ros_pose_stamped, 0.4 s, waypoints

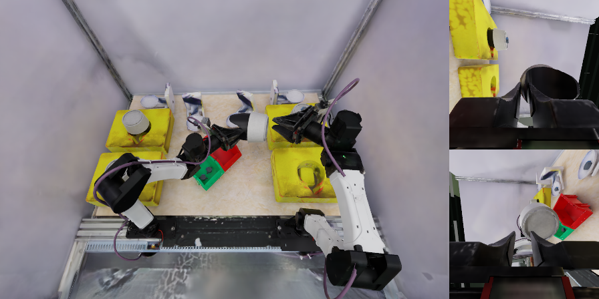R 278 -179 343, 69 71 -13, -2 -16 -99, 35. L 314 -64 238, 62 -78 7, 5 13 99, 16. Camera -111 -23 857, 49 3 -87, 0 -100 -3
right_pose: {position: {x: 0.2778, y: -0.1788, z: 0.3429}, orientation: {x: -0.708, y: 0.251, z: -0.278, w: 0.599}}
right_gripper: {position: 0.0350}
left_pose: {position: {x: 0.3136, y: -0.0645, z: 0.2383}, orientation: {x: 0.630, y: 0.261, z: 0.201, w: 0.704}}
left_gripper: {position: 0.0157}

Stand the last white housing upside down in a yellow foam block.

right_pose: {position: {x: 0.2962, y: -0.1588, z: 0.3301}, orientation: {x: -0.700, y: 0.279, z: -0.282, w: 0.593}}
right_gripper: {position: 0.0347}
left_pose: {position: {x: 0.3140, y: -0.0644, z: 0.2398}, orientation: {x: 0.629, y: 0.260, z: 0.202, w: 0.704}}
left_gripper: {position: 0.0000}
